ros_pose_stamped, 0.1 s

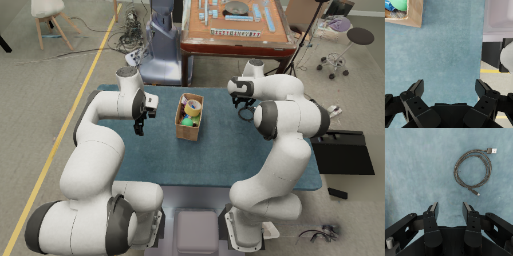R 594 -266 152, -1 0 -100, -9 -100 0, 42. L 330 250 313, -2 0 -100, -100 1 2, 85. Camera -199 33 1148, 53 -1 -85, 2 -100 3
right_pose: {position: {x: 0.5938, y: -0.2662, z: 0.1515}, orientation: {x: 0.999, y: -0.045, z: -0.006, w: 0.001}}
right_gripper: {position: 0.0419}
left_pose: {position: {x: 0.3300, y: 0.2499, z: 0.3130}, orientation: {x: 0.704, y: -0.710, z: -0.006, w: 0.005}}
left_gripper: {position: 0.0850}

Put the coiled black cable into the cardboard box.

right_pose: {position: {x: 0.6051, y: -0.2949, z: 0.1397}, orientation: {x: 0.999, y: -0.044, z: -0.006, w: 0.003}}
right_gripper: {position: 0.0426}
